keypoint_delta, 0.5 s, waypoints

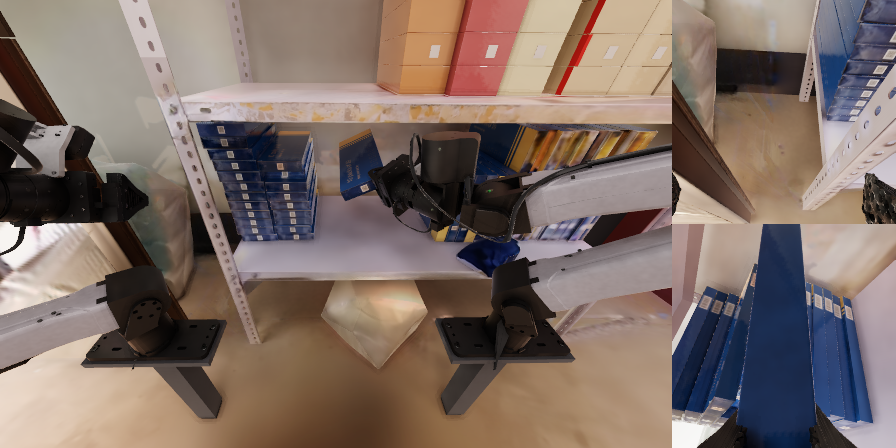R 84 203 474, -45 14 88, 44 90 8, 21. L -364 190 339, -1 52 85, 100 -3 3, 94. Camera 426, 0 57 82, 100 0 0

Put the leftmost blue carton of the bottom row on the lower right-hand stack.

R466460458502473495466440490 L500500500
